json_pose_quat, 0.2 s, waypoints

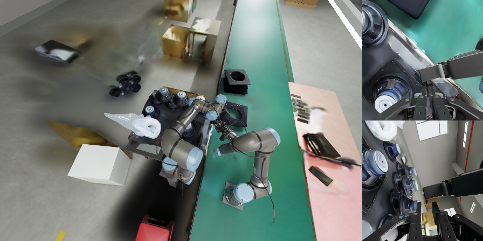R 475 52 249, 44 90 0, 22 -11 97, 24. L 453 72 263, 0 -1 -100, -65 -76 0, 7. Camera -263 91 1304, 51 19 -84, 37 -93 1
{"right": {"position": [0.475, 0.052, 0.249], "rotation": [0.073, 0.242, 0.665, 0.703], "gripper": 0.024}, "left": {"position": [0.453, 0.072, 0.263], "rotation": [0.003, 0.938, -0.348, 0.001], "gripper": 0.007}}

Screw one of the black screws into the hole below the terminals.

{"right": {"position": [0.476, 0.052, 0.249], "rotation": [0.074, 0.241, 0.664, 0.704], "gripper": 0.000}, "left": {"position": [0.458, 0.070, 0.263], "rotation": [0.004, 0.937, -0.349, 0.002], "gripper": 0.000}}
